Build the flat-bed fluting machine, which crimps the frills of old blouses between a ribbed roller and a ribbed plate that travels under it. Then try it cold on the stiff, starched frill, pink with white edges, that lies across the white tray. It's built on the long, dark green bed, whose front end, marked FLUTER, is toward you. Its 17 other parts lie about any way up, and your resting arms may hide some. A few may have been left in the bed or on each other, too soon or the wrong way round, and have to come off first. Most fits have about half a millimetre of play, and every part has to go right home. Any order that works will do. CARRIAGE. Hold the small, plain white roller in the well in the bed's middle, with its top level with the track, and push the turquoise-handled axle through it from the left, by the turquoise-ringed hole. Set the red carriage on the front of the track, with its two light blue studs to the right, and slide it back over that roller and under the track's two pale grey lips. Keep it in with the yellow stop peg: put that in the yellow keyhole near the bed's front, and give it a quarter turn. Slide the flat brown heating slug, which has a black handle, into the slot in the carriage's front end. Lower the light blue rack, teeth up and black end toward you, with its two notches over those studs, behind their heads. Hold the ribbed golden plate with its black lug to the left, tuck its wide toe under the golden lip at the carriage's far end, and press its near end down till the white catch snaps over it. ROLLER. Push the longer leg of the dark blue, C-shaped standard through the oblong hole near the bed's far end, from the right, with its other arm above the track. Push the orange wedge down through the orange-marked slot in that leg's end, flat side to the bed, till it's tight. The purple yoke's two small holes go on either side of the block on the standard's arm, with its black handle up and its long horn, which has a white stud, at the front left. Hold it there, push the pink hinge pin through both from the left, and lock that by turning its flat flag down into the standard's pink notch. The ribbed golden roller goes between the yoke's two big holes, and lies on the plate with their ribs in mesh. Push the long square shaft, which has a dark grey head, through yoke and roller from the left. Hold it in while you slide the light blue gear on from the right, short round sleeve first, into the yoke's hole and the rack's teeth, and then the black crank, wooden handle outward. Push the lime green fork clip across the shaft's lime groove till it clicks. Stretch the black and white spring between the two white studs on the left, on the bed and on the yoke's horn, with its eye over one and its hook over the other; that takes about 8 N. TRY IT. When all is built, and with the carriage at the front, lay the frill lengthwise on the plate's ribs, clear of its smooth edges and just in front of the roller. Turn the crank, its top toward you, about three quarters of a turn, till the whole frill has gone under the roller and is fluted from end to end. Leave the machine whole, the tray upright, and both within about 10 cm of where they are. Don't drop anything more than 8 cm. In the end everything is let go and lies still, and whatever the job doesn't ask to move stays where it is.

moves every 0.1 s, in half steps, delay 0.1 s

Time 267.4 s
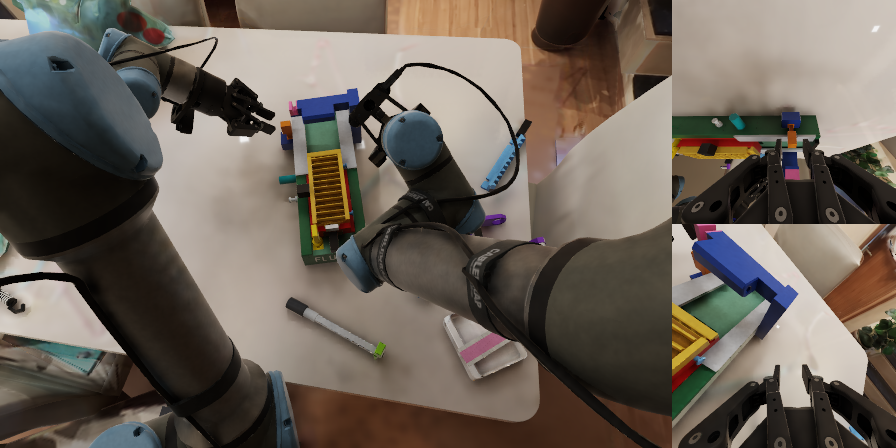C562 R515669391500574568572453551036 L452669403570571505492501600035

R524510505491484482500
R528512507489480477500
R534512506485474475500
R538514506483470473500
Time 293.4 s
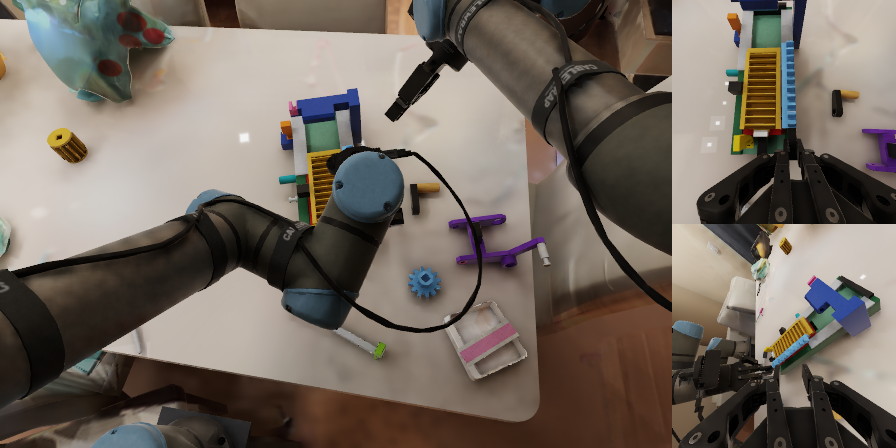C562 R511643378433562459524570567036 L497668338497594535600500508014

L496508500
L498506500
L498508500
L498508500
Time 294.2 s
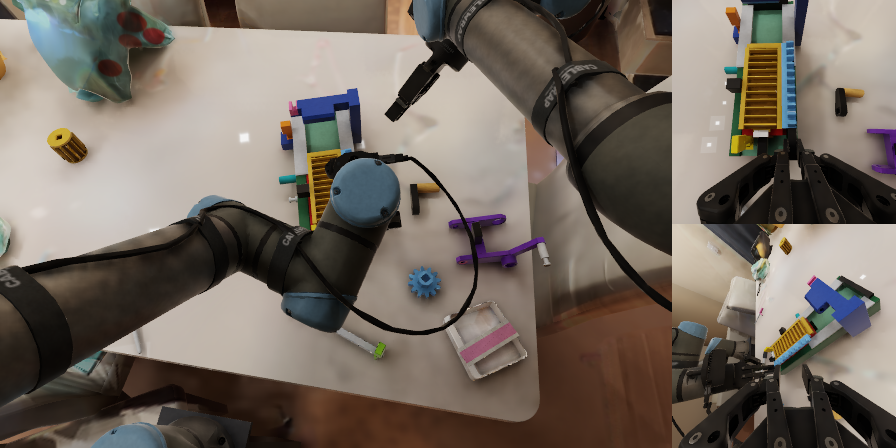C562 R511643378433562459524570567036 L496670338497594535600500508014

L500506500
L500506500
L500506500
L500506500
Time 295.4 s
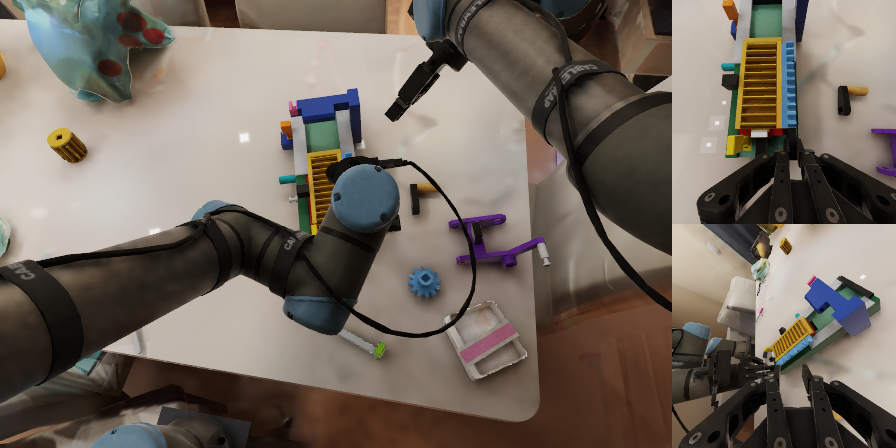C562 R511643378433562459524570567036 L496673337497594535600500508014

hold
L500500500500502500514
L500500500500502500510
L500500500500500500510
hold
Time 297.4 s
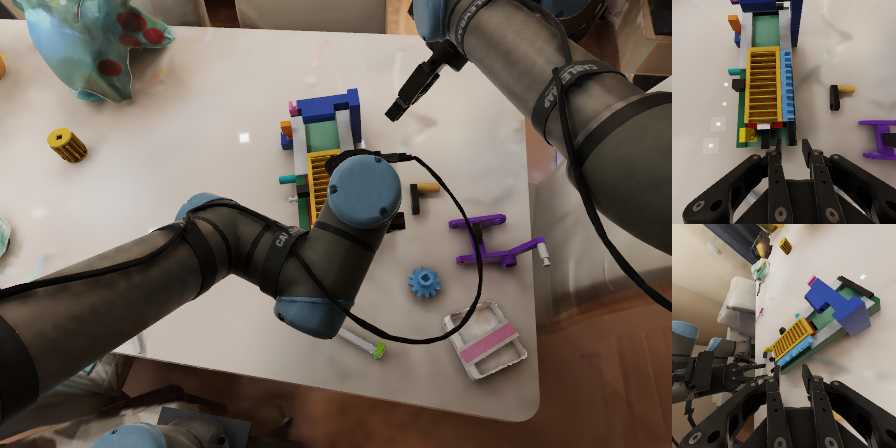C562 R511643378433562459524570567036 L496665334498594533600501502034

L491496472478550509500
L491492468474554507500
L492490466476554503500
L491488468478550501500
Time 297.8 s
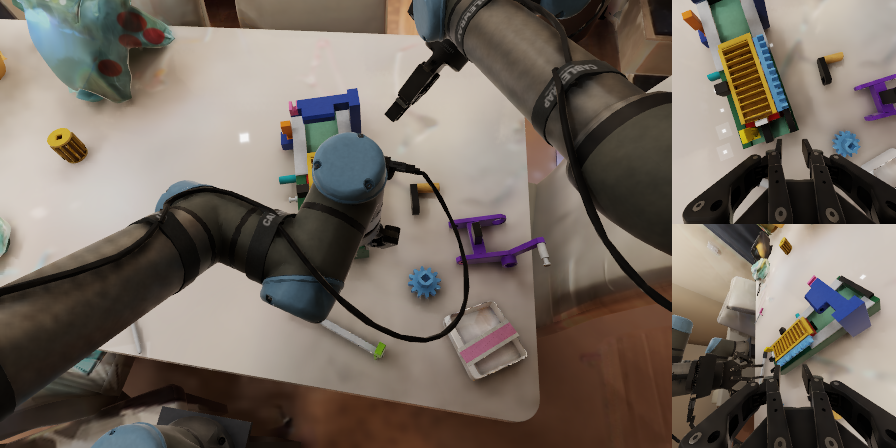C562 R511643378433562459524570567036 L494664328501598519596504472034

L493488474484540499500
L497492484490526500500
L498496492496512500500
hold
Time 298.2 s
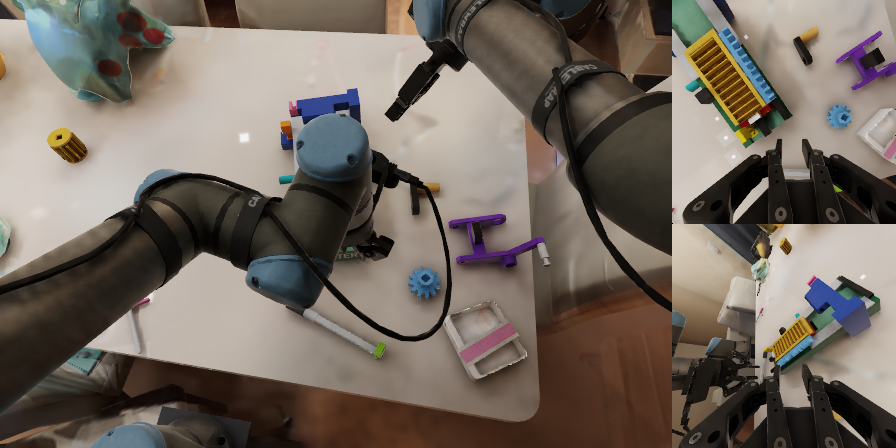C562 R511643378433562459524570567036 L493663324504600509587500450034

hold
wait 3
L498504498498504498500
L494508496496508498500
L492512490494514498500
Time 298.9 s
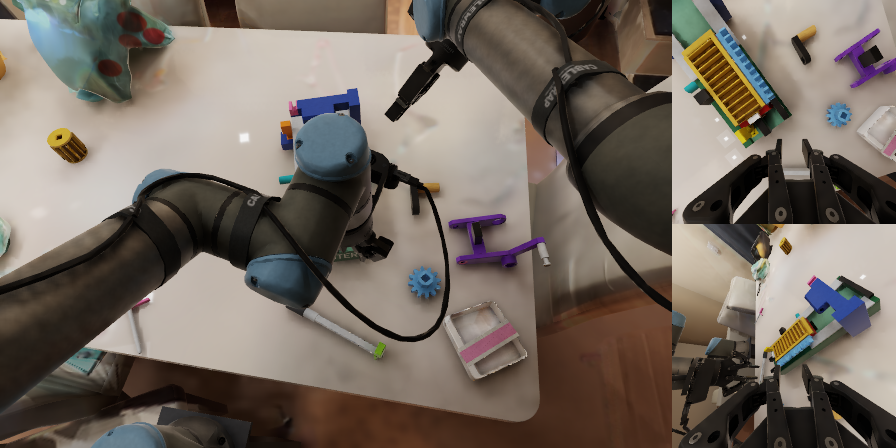C562 R511643378433562459524570567036 L493663324505600508586500449034

L489516485492518498500
L489520481490522498500
L487522481490526496500
L487524477488530495500
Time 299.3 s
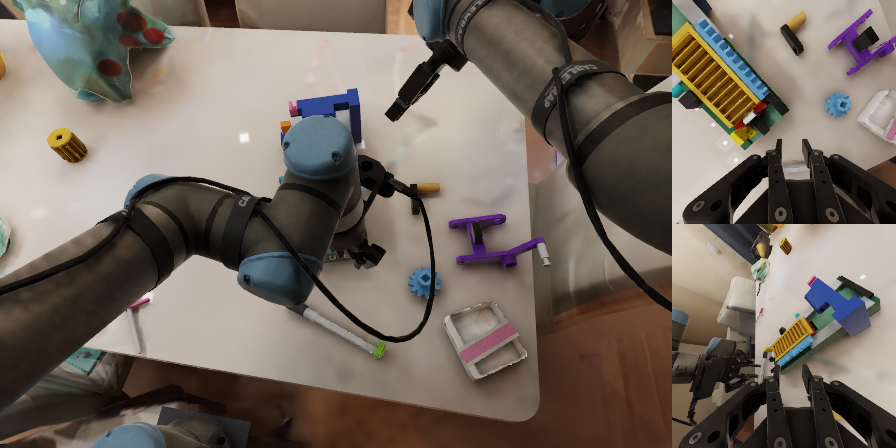C562 R511643378433562459524570567036 L491666321507600502579496439034

L483528473488534491500
L483528471486536489500
L483528469489540487500
L485526469489540485500
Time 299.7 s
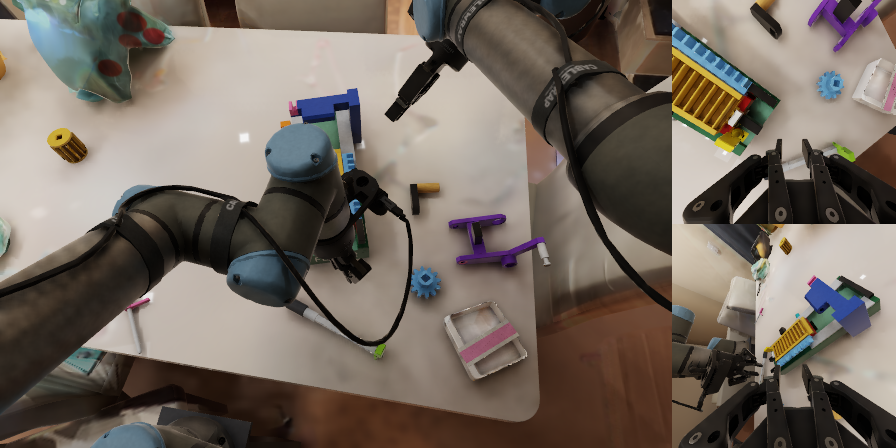C562 R511643378433562459524570567036 L489670317512599493564487424034

L488526465489542483500
L488524465489542479500
L490524463491544478500
L492522464493542476500
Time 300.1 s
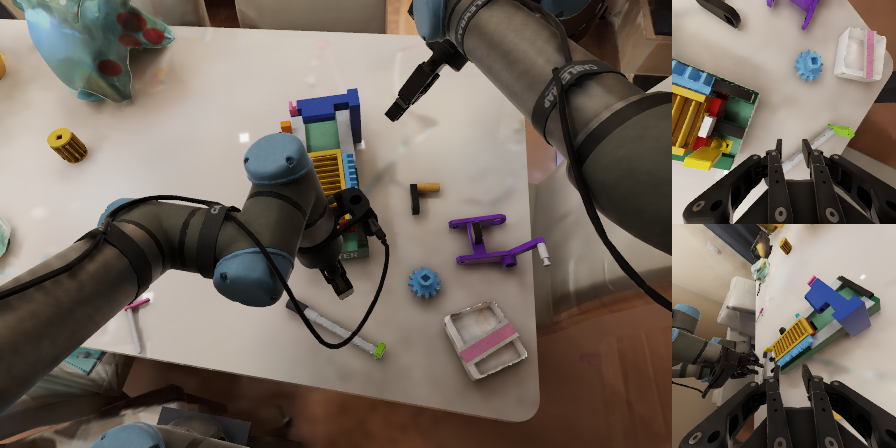C562 R511643378433562459524570567036 L487674312518597484543477413034

L494520464493542474500
L496516466495542472500
L498516466497540470500
L500514466501538468500
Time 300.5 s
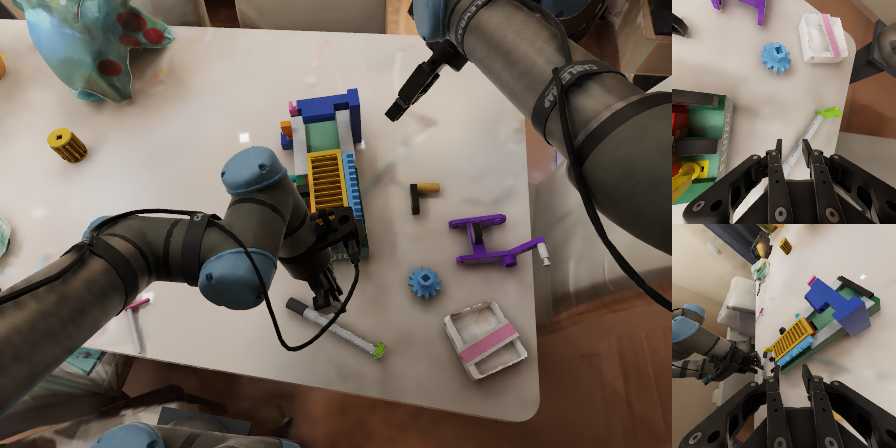C562 R511643378433562459524570567036 L485677306528592473515469406034

L501512468503536468500
L501508472506534466500
L503508474505532468500
L505506476507530468500
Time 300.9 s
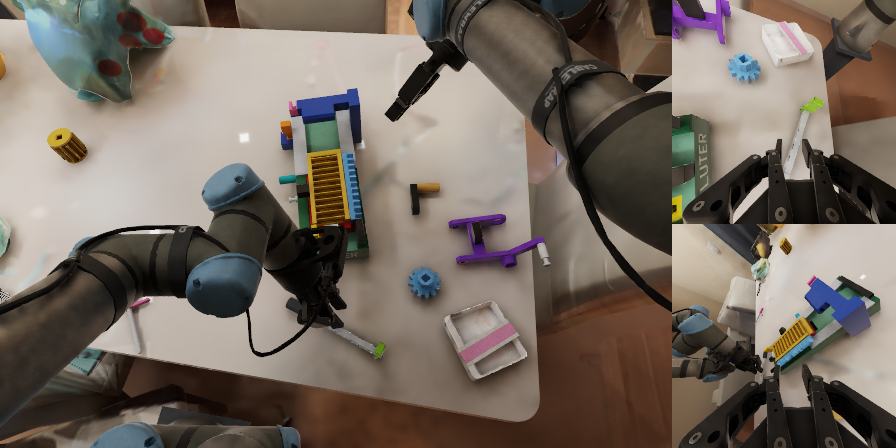C562 R511643378433562459524570567036 L485680300541585467483471406034

L507504478509528470500
L507502482509524470500
L507502484511522470500
L507502486511520472500
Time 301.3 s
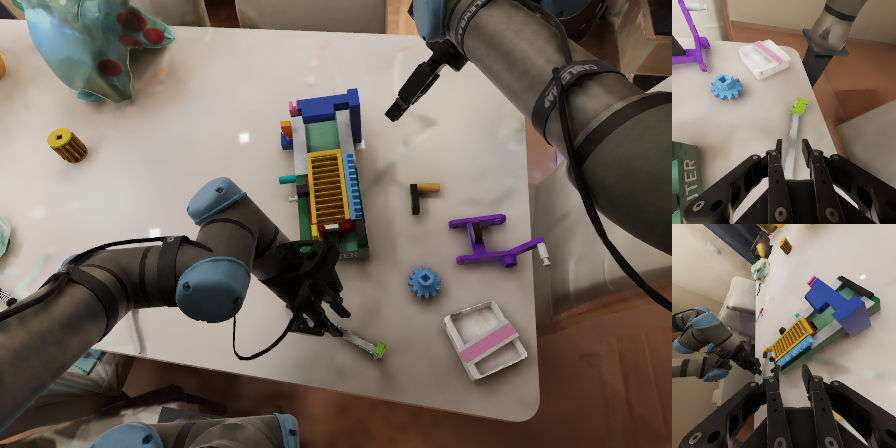C562 R511643378433562459524570567036 L486680296550579464463482409034

L507500486511518476500
L506498490509514480500
L506500492509510482500
L504500494507508486500
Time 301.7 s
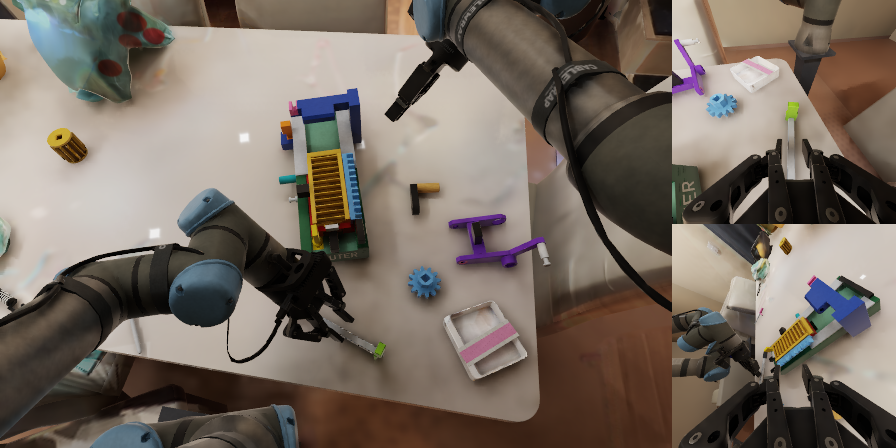C562 R511643378433562459524570567036 L487680294557573463451494413034

L504500494506506490500
L502500496502504494500
hold
hold
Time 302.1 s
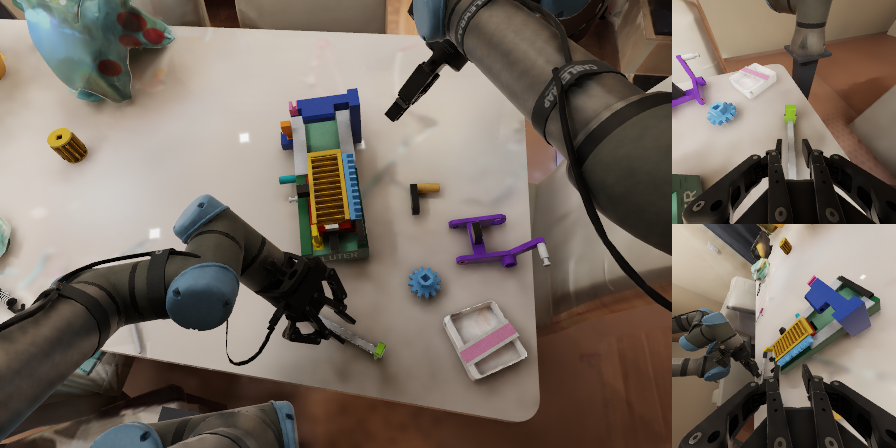C562 R511643378433562459524570567036 L488680294560571463448500414034

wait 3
R498500496
R494500490506494500500
R487502477514486503500
R479502467524476503500
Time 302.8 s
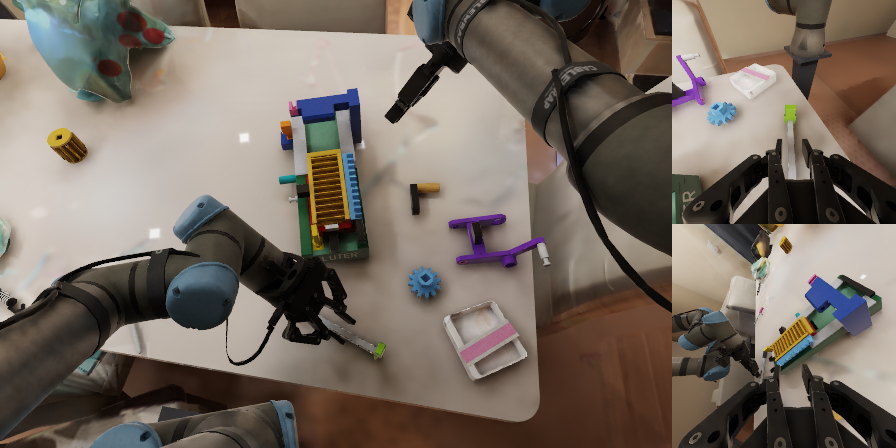C562 R511644377434563459523569569036 L488680294560571463448500414034

R476506455530468505500
R472508445534462506500
R471508435538454508500
R469510427544450508500
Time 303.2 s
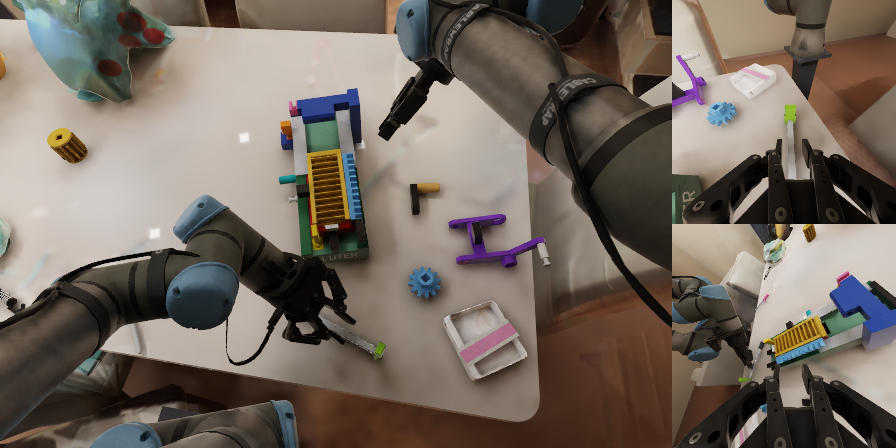C562 R507645369440568458506556583036 L488680294560571463448500414034

R470514421548444510500
R472516415550438510500
R476518409550434512500
R482520407550430512500
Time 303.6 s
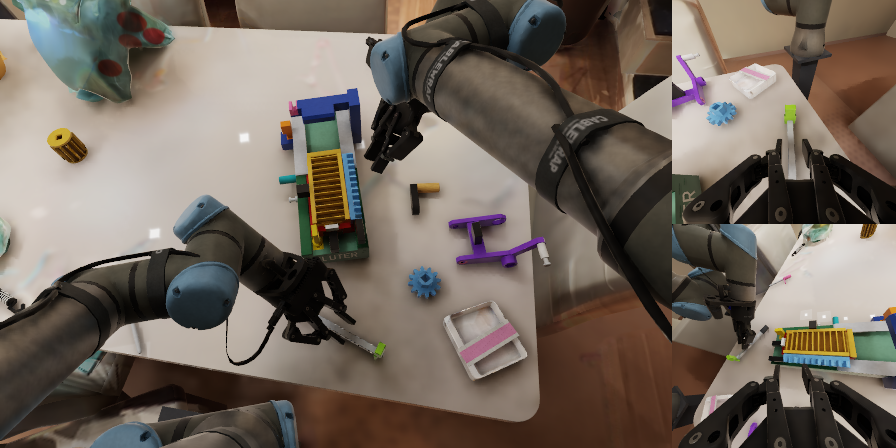C562 R501648355450577460471529591036 L488680294560571463448500414034

R486522407550428512500
R490522407552426510500
R496524408550426510500
R502524410548426510500
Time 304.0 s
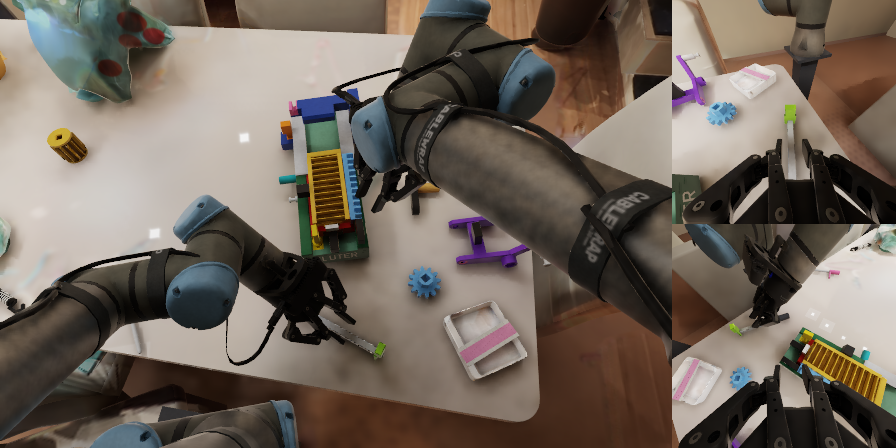C562 R499652340460585464436503577036 L488680294560571463448500414034

R508526416546426508500
R512526420544428508500
R515524427542430506500
R517524433538434506500
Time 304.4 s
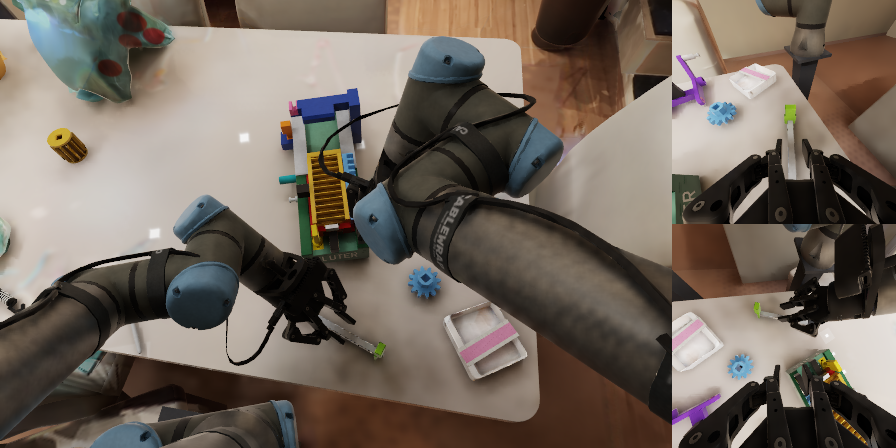C562 R500657325470592474410481539036 L488680294560571463448500414034

R519522441536438504500
R520520447532444503500
R520516455528452501500
R518514463524460501500
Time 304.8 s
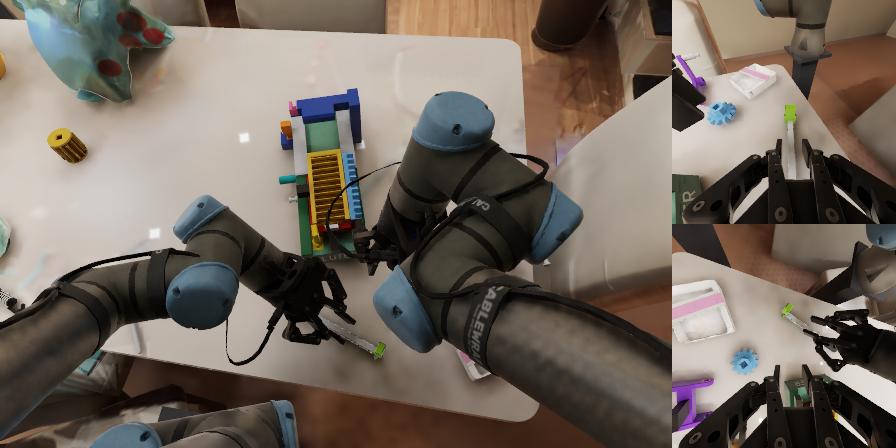C562 R504662313476596484403475496036 L488680294560571463448500414034

R513512471520468501500
R511508478514474501500
R507504486508484500500
R504502494504492500500
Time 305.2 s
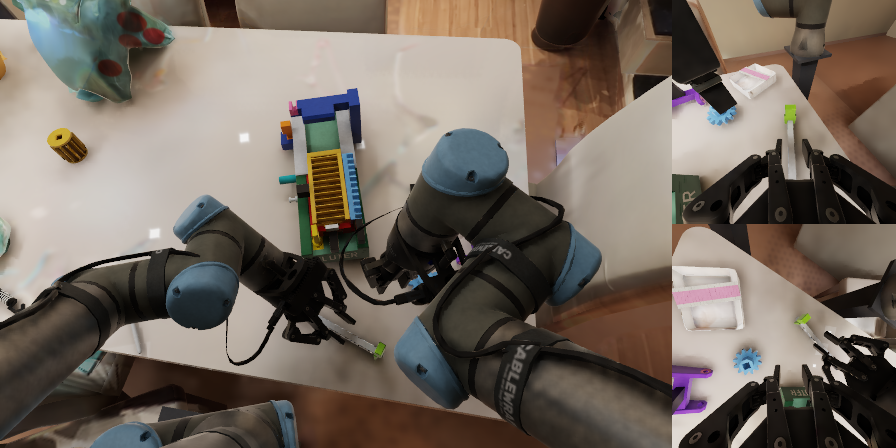C562 R507664308478597492407476472036 L488680294560571463448500414034

hold
hold
hold
hold
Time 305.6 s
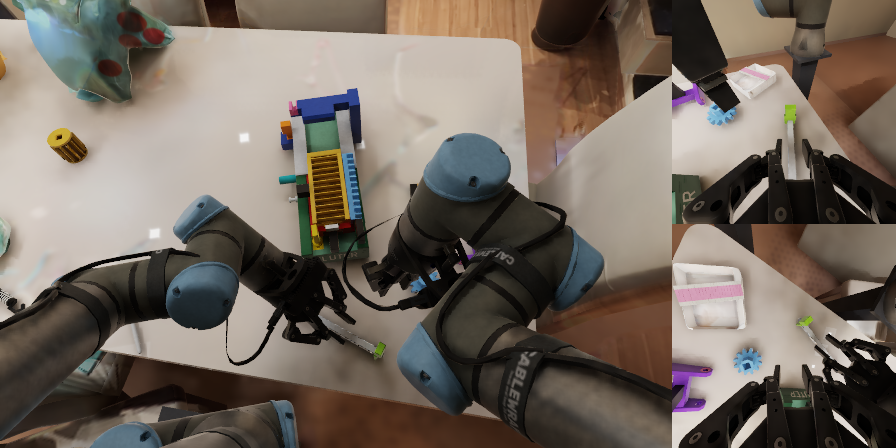C562 R507665307478597493408477468036 L488680294560571463448500414034

hold
R495504484506488500500
R487514443524458499500
R481528397544422500500
R486534375558402503500
R495534386554404504500
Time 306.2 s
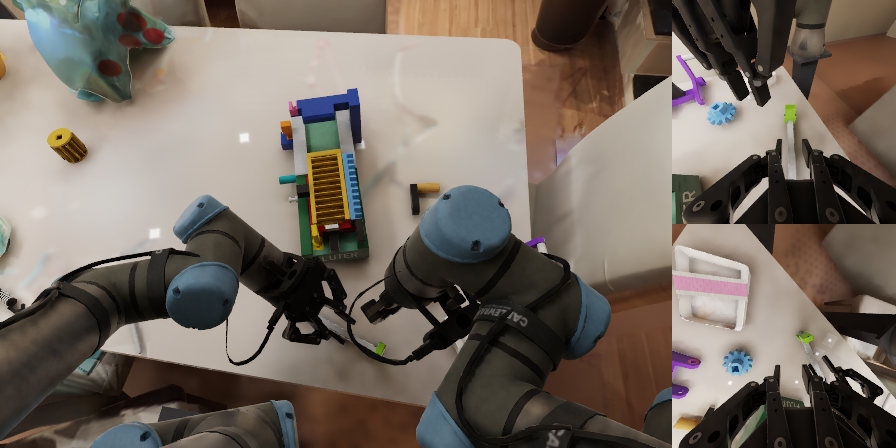C562 R505667298479598500418482446036 L488680294560571463448500414034

R503524424540432504500
R502512464520466501500
R500502492506492500500
hold
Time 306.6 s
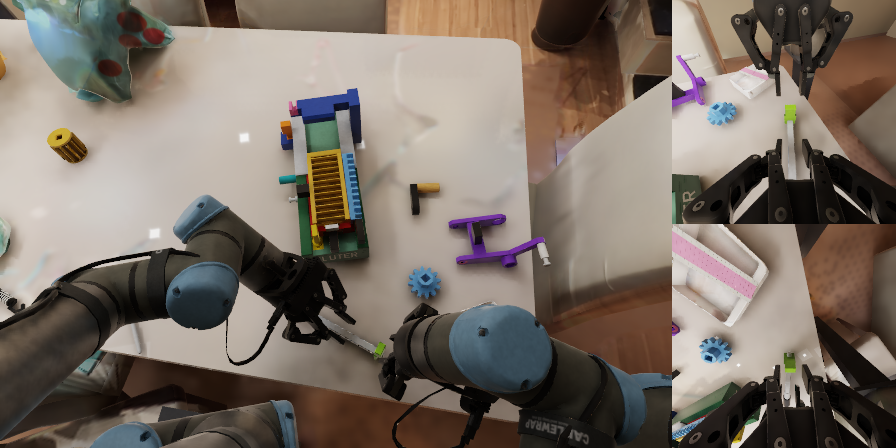C562 R505672283473595516452501412036 L488680294560571463448500414034

hold
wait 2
R498508502500500500506 L504504496
R496514502500500500506 L508510494
R496518504500500500506 L512514493
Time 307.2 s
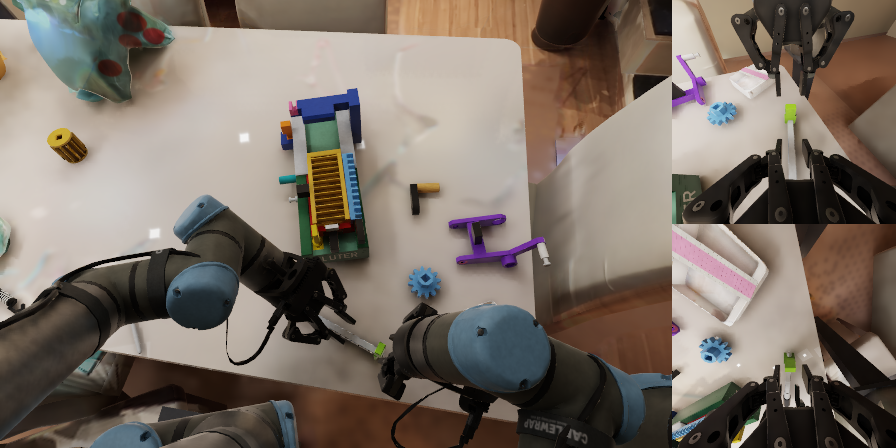C562 R505672283473595516451501413039 L488680294560571463448500414034

R496518502 L510514492
R498514502 L508510492
R498514500 L508510492
R498512500 L508508494
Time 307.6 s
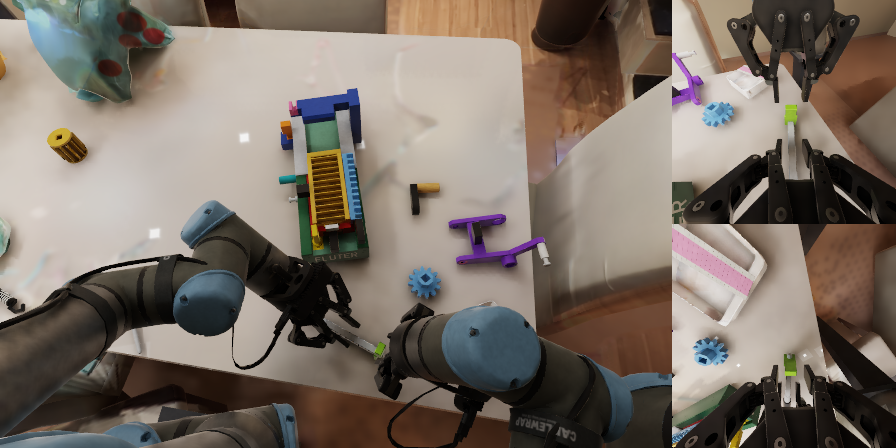C562 R504675283473595516451501413042 L490682293560571463448500414034

R498514502 L508508494
R498512502 L506508494
R498510502 L506508494
R500510500 L506508494
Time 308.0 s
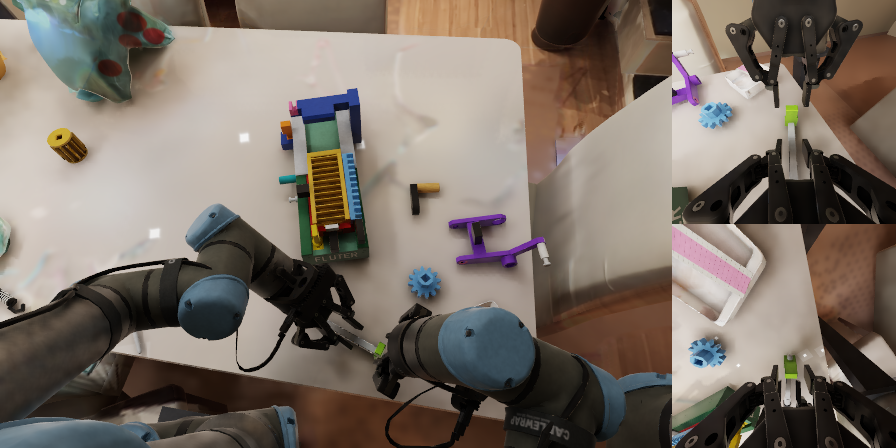C562 R503677284473595516451501413042 L491684292560571463448500414034

R500508500 L504504496
R500508500 L504504494
R500506500 L504504496
R500508500 L504506496
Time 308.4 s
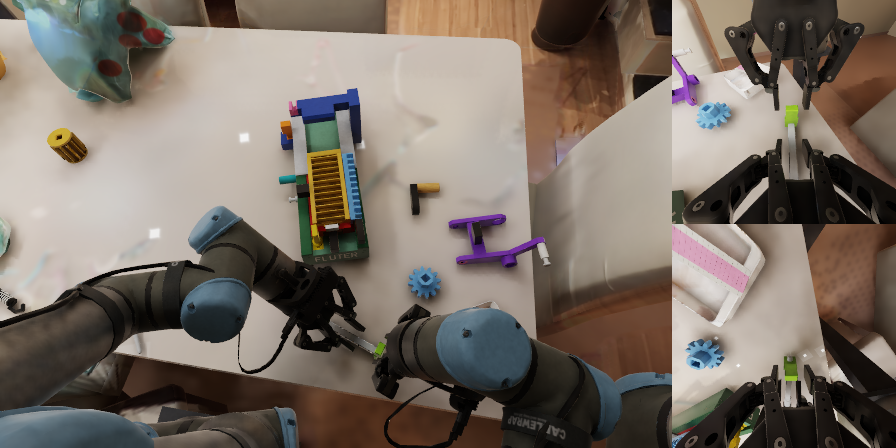C562 R503678284473595516451501413042 L492685291560571463448500414034

R500508500 L504504496
R500508500 L504504496
R500506500 L504504496
R500506500 L504506496
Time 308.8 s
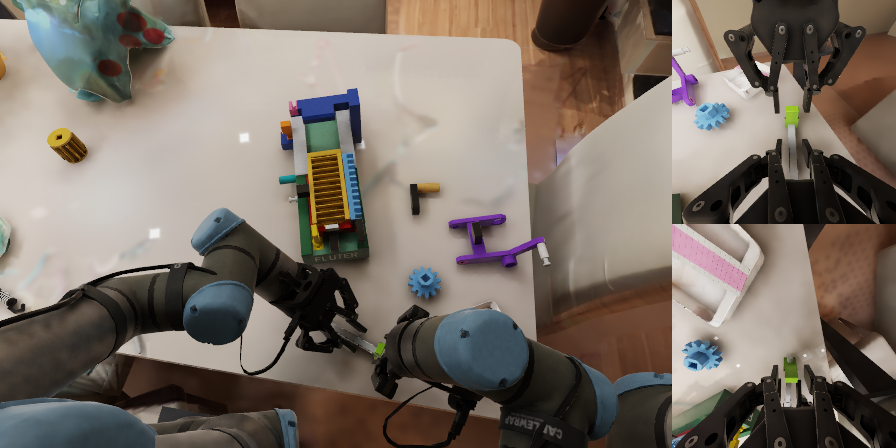C562 R503679284473595516451501413042 L492685291560571463448500414034

R500506500 L502504494
R500508500 L504504494
R500508500 L504504496
R500508500 L504504496
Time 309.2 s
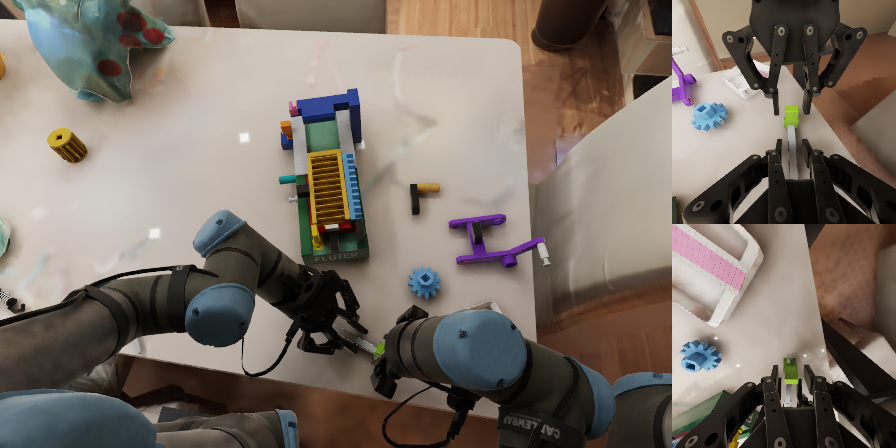C562 R502680284473595516451501413042 L493686291560571463448500414034

R500506500 L502504496
L502502496
hold
R502502500500500500460 L500500498500500500466
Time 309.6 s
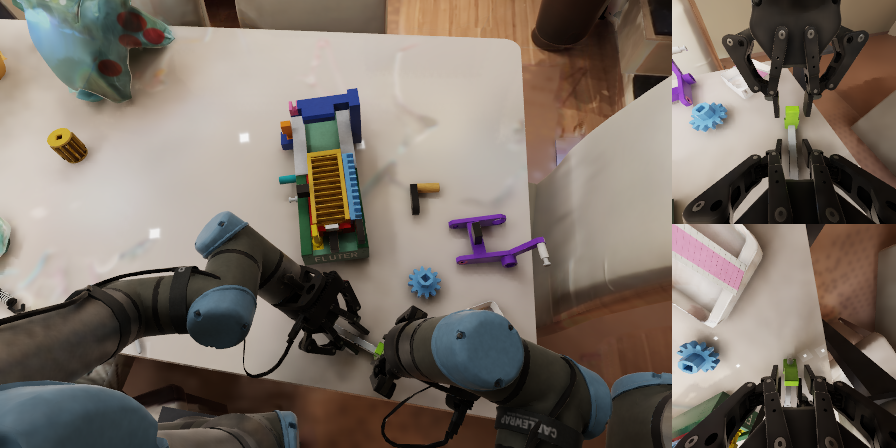C562 R502681284473595516451501413042 L493687290560571463448500414034

R502502500500500500460 L500500498500500500466
R500500500500500500460 L500500498500500500466
R500500500500500500477 L500500500500500500481
R500500500500500500481 L500500500500500500488
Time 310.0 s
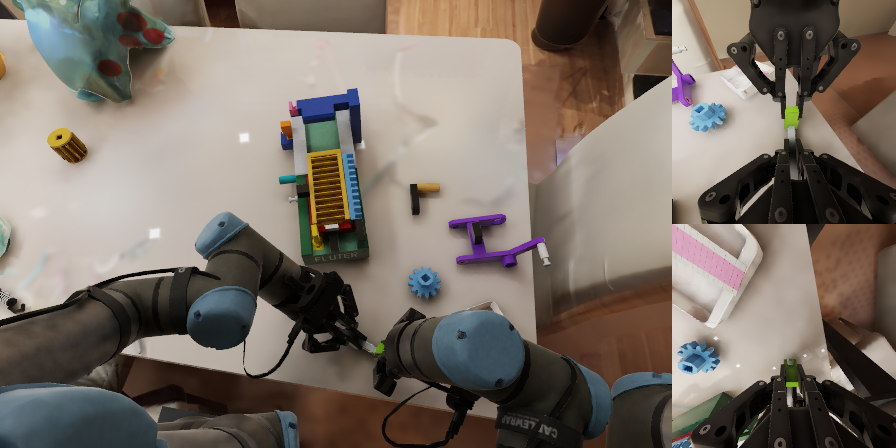C562 R502681284473595516451501413020 L494687290560571463448500414012

R500500500500500500481 L500500500500500500488
R500500500500500500481 L500500500500500500488
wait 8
R500496500
R500492500
R500488500
R498486500
R498484500
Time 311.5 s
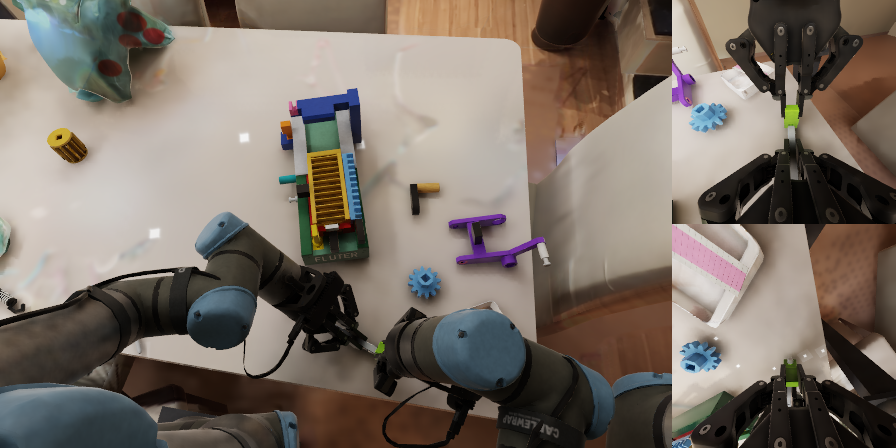C562 R503680284474595516451501413020 L494687290561571463448500414012

R498486500
R498482502
R498478502
R498470502
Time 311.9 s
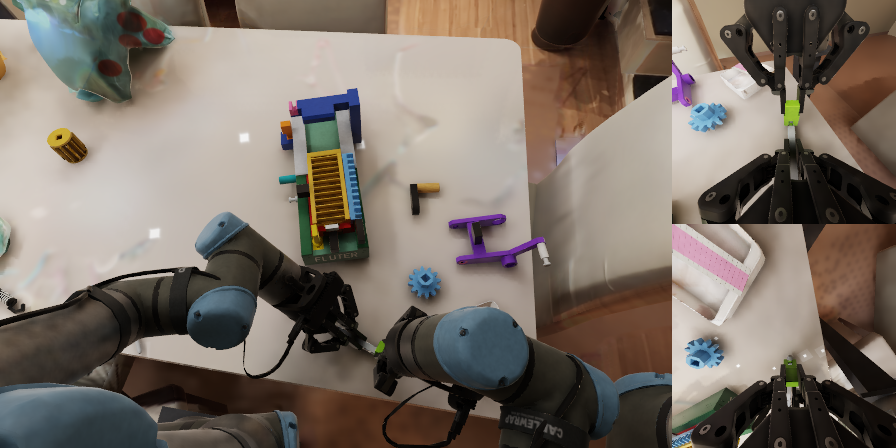C562 R502677284474595515451501413020 L494687290560571463448500414012

R500470500
R498480500
R498490500
hold
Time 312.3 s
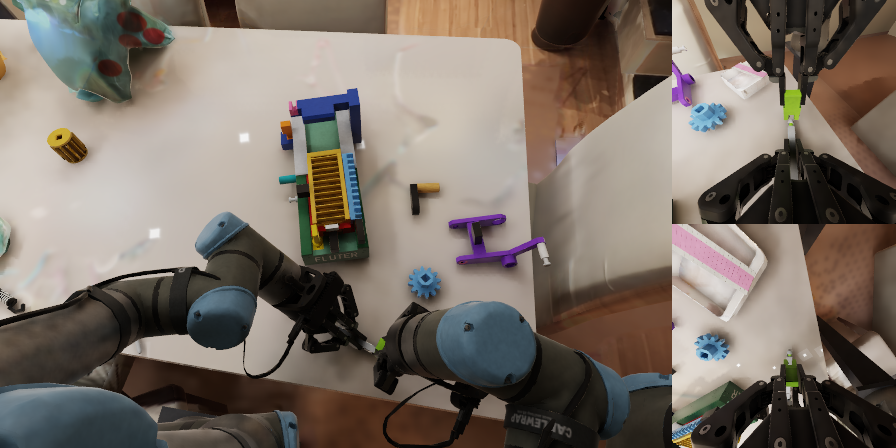C562 R502673284473595516451501413020 L494687290560571463448500414012

hold
hold
L500500500500500500518
L500500500500500500518
L500500500500500500518
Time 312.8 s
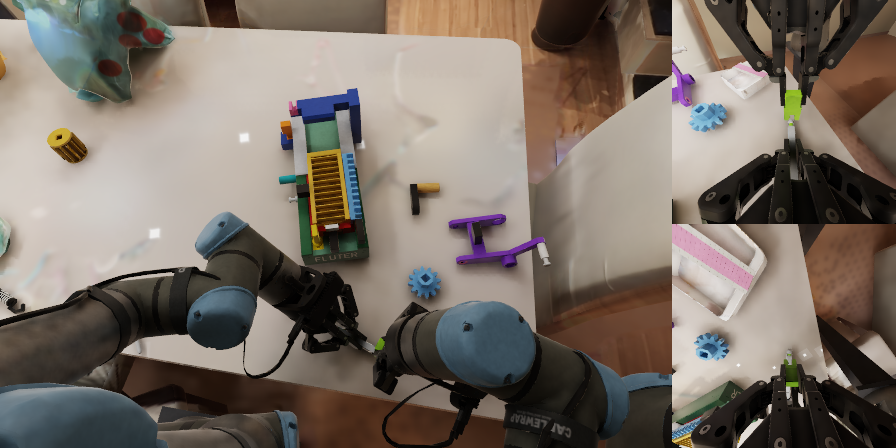C562 R502673284473595516451501413020 L494687290560571463448500414016

L500500500500500500510
L492492504
L486482509
L484482509
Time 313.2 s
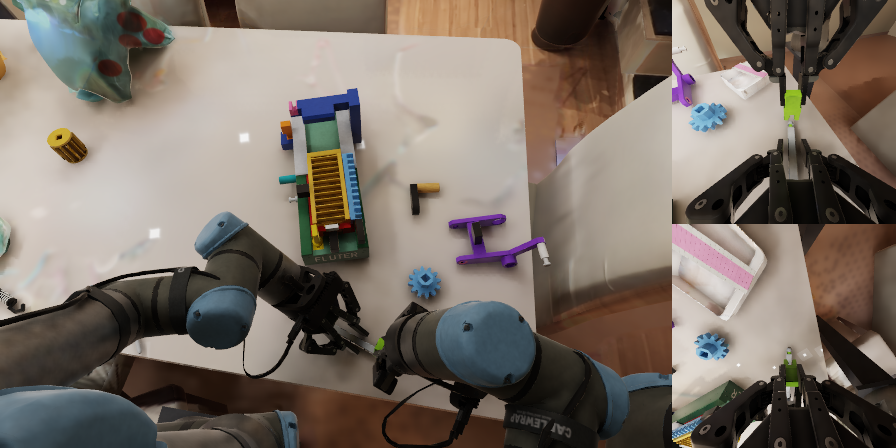C562 R502673284473595516451501413020 L493686290560571463448500414030

L483482511
L484482509
L483482511
L484482509500500500540
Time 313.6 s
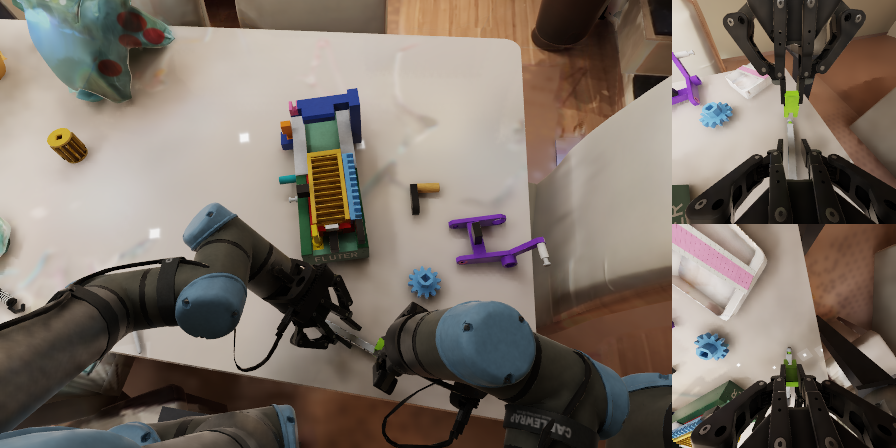C562 R502673284473595516451501413020 L490682292561571463448500414030

L481480511500500500540
L483480511500500500540
L492490506500500500533
L498498502500500500521
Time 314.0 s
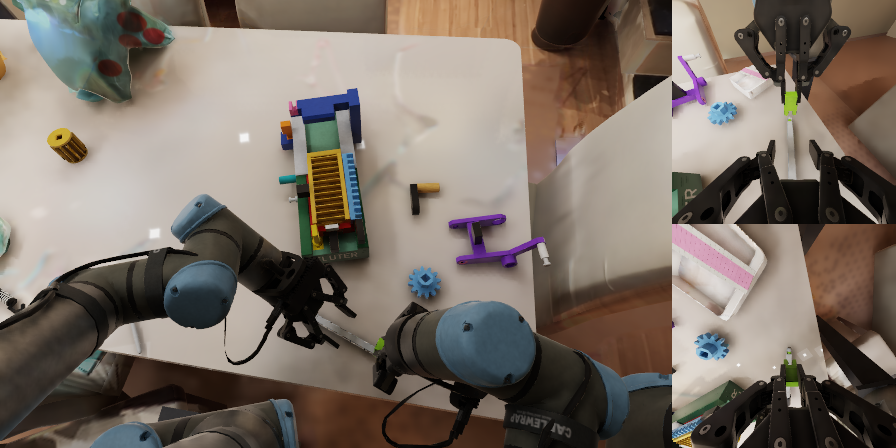C562 R502673284473595516451501413020 L487679294561571463448500414055

L500500500500500500509
hold
hold
L477500521504500506500
L415496570509496522500
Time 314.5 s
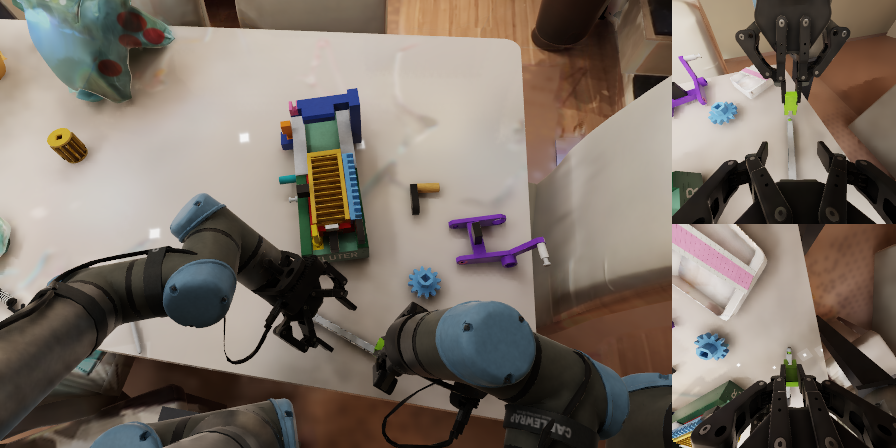C562 R502673284473595516451501413020 L487679294560571463448500414076

L330488627516490541500
L263474650518484553500
L254464627514484553500
L312466580508488540500
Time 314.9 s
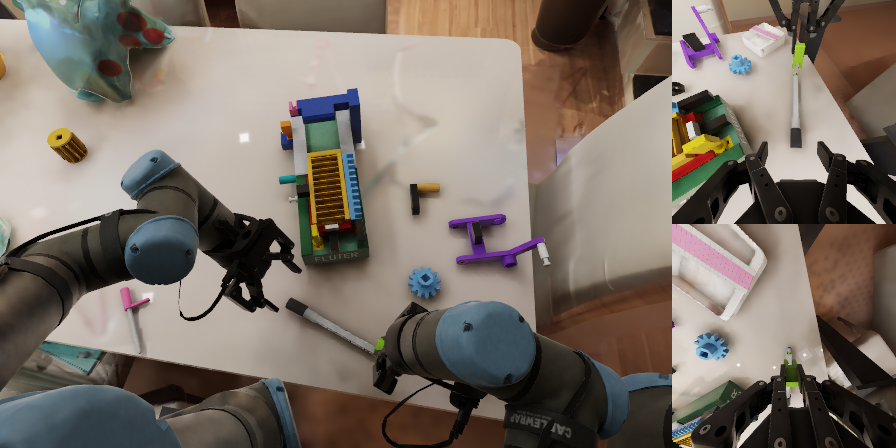C562 R502673284473595516451501413020 L457677315543586474455495411076

L408480534503494520500
L476494507502498506500
hold
hold
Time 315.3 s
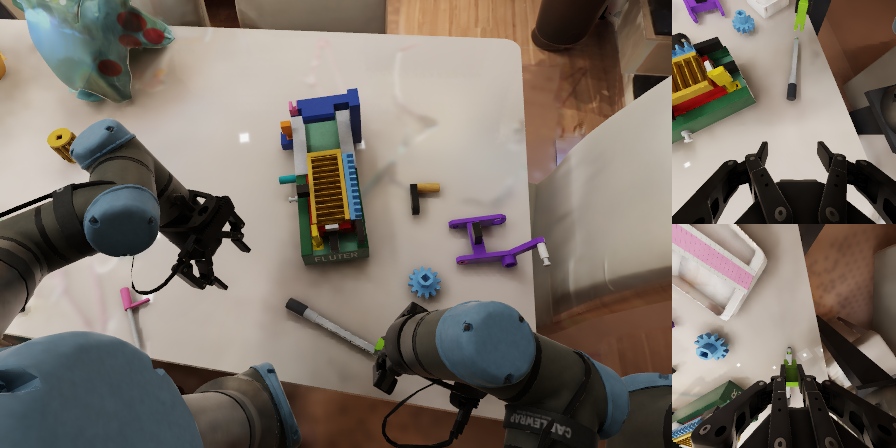C562 R502673284473595516451501413020 L439673322532592477459492409076

hold
hold
L485502513500500504500
L442504551503500516500
L377506609508500534500
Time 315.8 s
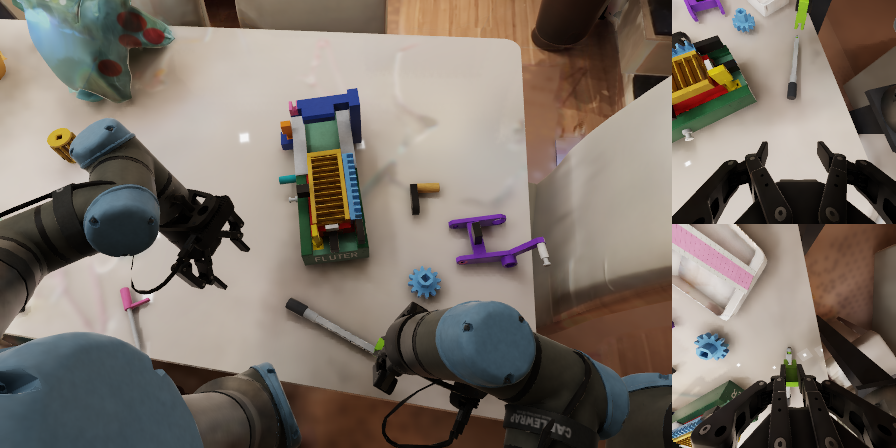C562 R502673284473595516451501413020 L438673323531593478459492409076

L314506666514498553500
L262506710519494567500
L335504645514494547500
L319504654516492551500
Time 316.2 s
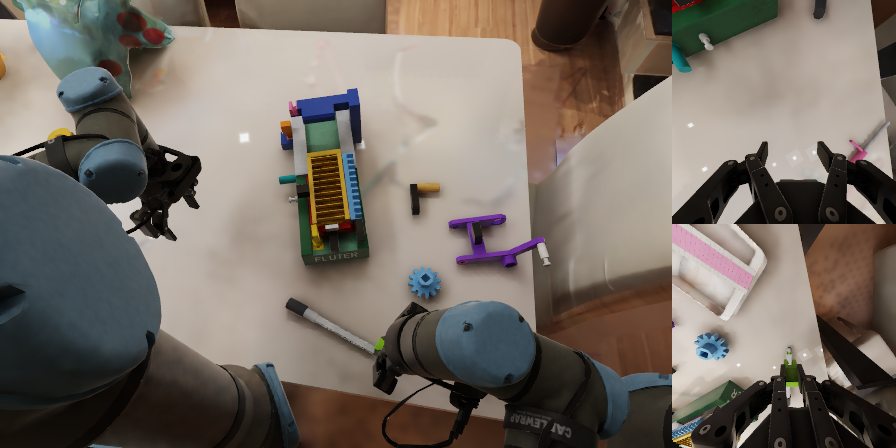C562 R502673284473595516451501413020 L405674352500599486464487407076

L292500675519486561500
L315500658516488553500
L323498642518484553500
L320494638520480555500
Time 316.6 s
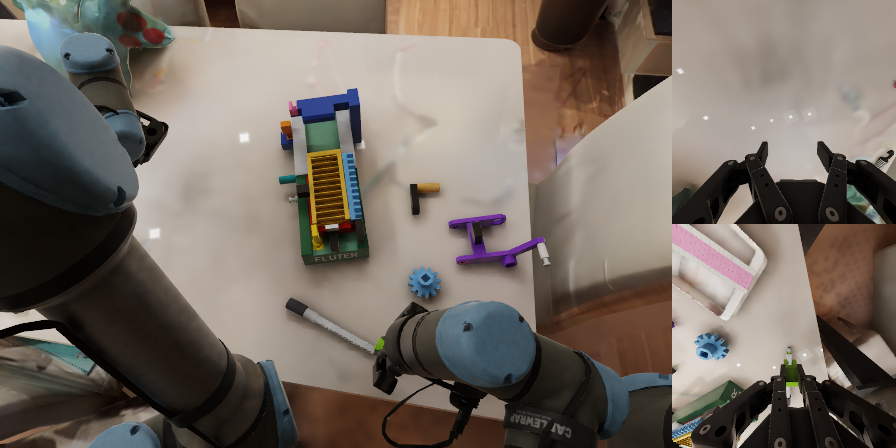C562 R502673284473595516451501413020 L373674379469595495475487404076

L272494672529472571500
L316496626525472561500
L368500586522478547500
L420502548513484529500
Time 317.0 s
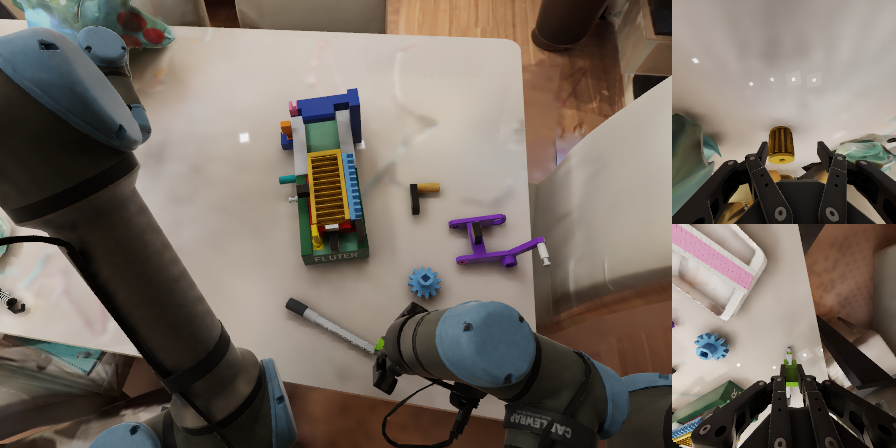C562 R502673284473595516451501413020 L339673404436577501493496400076

L465504520505494512500
L490502504
hold
hold
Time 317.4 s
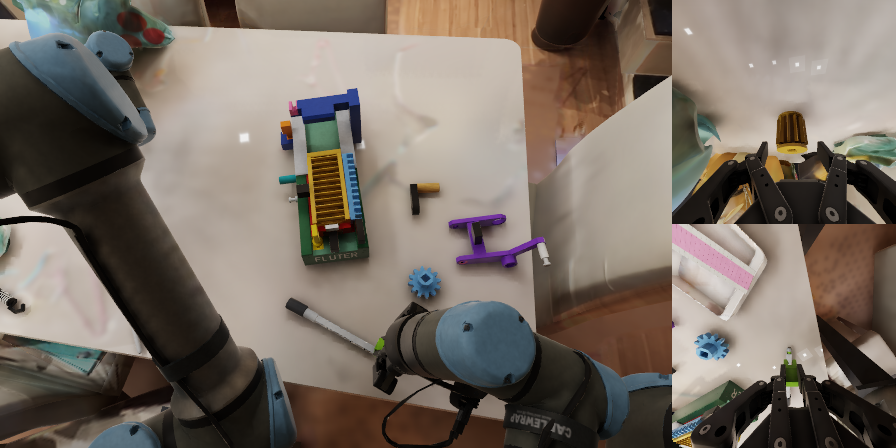C562 R502673284473595516451501413020 L332673409429570501498500400076

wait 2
L490508500
L482518499
L480520501
L482520501
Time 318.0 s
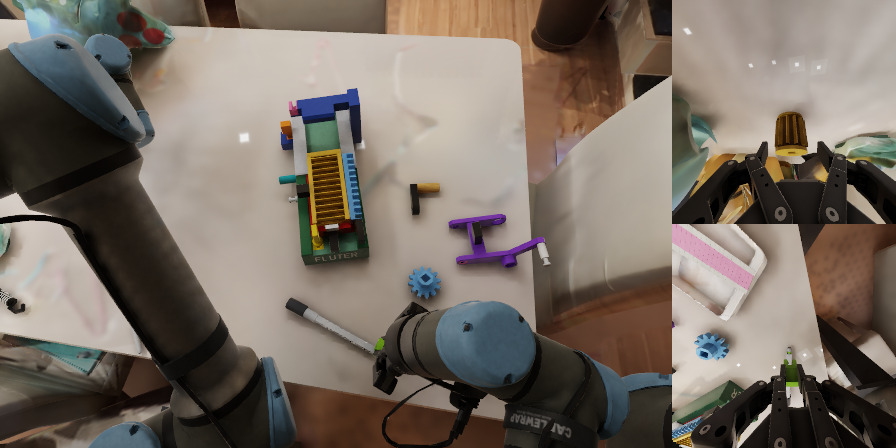C562 R502673284473595516451501413020 L330675408429570501498500400076

L482518503
L486516501
L486514501
L486514501
